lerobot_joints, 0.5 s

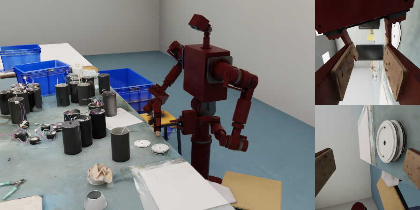R joints 132 -95 -142 -68 74 32 43, 374 169 84, 28 93 -25, -6 -24 -97, 69. L joints 70 80 23 -101 73 109 -7, 277 144 91, 100 -5 0, 0 0 -100, 29. Camera 948 1740 843, -32 -88 -34, -94 34 0
{"right_j1.pos": 131.7, "right_j2.pos": -95.0, "right_j3.pos": -141.7, "right_j4.pos": -67.7, "right_j5.pos": 74.5, "right_j6.pos": 32.3, "right_j7.pos": 42.8, "right_grip.pos": 93, "left_j1.pos": 70.1, "left_j2.pos": 79.5, "left_j3.pos": 23.2, "left_j4.pos": -100.8, "left_j5.pos": 73.5, "left_j6.pos": 108.8, "left_j7.pos": -6.5, "left_grip.pos": 39}

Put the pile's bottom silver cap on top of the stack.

{"right_j1.pos": 130.2, "right_j2.pos": -90.2, "right_j3.pos": -140.1, "right_j4.pos": -74.0, "right_j5.pos": 74.5, "right_j6.pos": 34.7, "right_j7.pos": 44.6, "right_grip.pos": 94, "left_j1.pos": 70.1, "left_j2.pos": 79.5, "left_j3.pos": 23.2, "left_j4.pos": -100.8, "left_j5.pos": 73.5, "left_j6.pos": 108.8, "left_j7.pos": -6.5, "left_grip.pos": 38}
